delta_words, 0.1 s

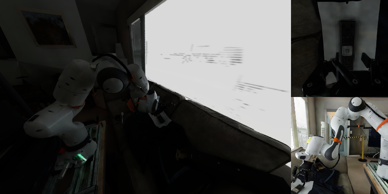R 128 587 712, 27 90 35, -87 38 -32, 63. Camera 794, 0 48 88, 100 0 0

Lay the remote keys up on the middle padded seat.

R right 10 down 24 away 14 tipright 1 close 1
